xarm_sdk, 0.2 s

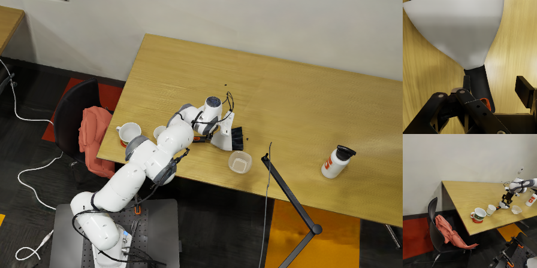R 506 -501 94, -2 1 -100, -95 32 2, 60. Camera -403 -391 1928, 45 -3 -89, -7 -100 0
arm.set_servo_cartesian([505.9, -500.6, 93.5, 178.6, 0.4, -108.5])
arm.set_gripper_position(578)

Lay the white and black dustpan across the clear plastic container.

arm.set_servo_cartesian([515.5, -492.0, 87.7, 179.7, 0.1, -101.0])
arm.set_gripper_position(583)
